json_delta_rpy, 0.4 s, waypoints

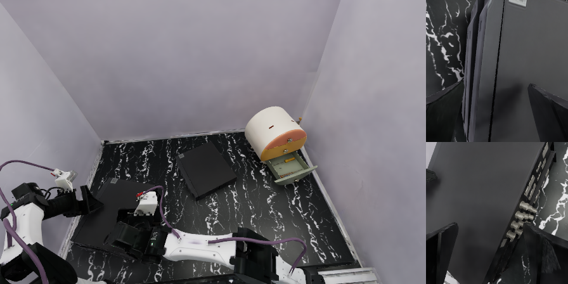R 229 248 158, 79 40 -47, 16 -87 -47, 83. L 306 430 148, 63 -38 -68, -15 -92 37, 84. Camera -48 -33 873, 65 -2 -76, -7 -100 -3

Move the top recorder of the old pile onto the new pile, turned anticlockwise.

{"right": {"position": {"x": 9.6, "y": 7.3, "z": -16.3}, "rotation": {"roll": -1.0, "pitch": 0.4, "yaw": 1.1}, "grip": 0.95}, "left": {"position": {"x": 1.5, "y": -8.3, "z": -9.2}, "rotation": {"roll": -3.1, "pitch": 1.5, "yaw": -0.5}, "grip": 0.95}}
